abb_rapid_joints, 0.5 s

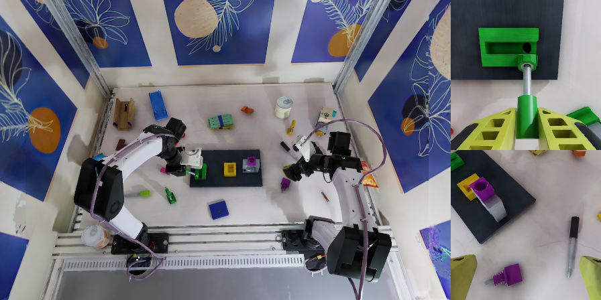R joints -12 59 43 -45 -38 -48, 254 -256 146, 50 52 -69, 72 -69 1, 92. L joints -24 93 65 -58 11 67, 257 157 78, -2 -20 -98, -100 0 2, 16. Camera -169 -15 949, 51 1 -86, -2 -100 -2
T_ROB_R: MoveAbsJ [-11.6,58.8,42.6,-44.5,-37.6,-48.2], vmax, fine, tool0;
T_ROB_R: g_MoveTo 92.0;
T_ROB_L: MoveAbsJ [-24.2,92.7,64.9,-57.8,10.8,66.7], vmax, fine, tool0;
T_ROB_L: g_MoveTo 16.3;

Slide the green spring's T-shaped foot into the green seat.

T_ROB_R: g_MoveTo 92.8;
T_ROB_L: MoveAbsJ [-23.3,91.1,66.4,-60.7,9.4,68.7], vmax, fine, tool0;
T_ROB_L: g_MoveTo 0.0;
